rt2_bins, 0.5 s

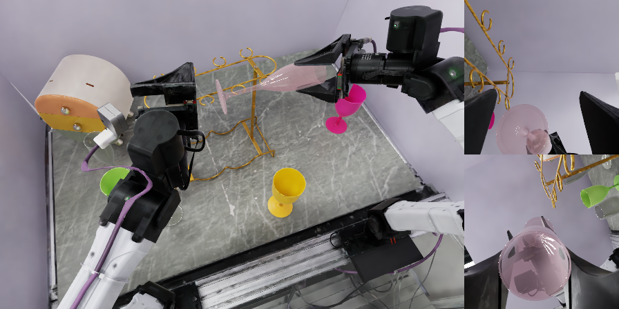R 281 -126 419, 64 69 -33, -41 -6 -91, 51. L 307 105 433, 98 -18 -4, 3 -7 100, 91. Camera -85 147 833, 49 -16 -86, -32 -95 0

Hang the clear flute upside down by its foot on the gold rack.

0 128 130 129 131 128 128 224 128 127 129 125 127 129 2
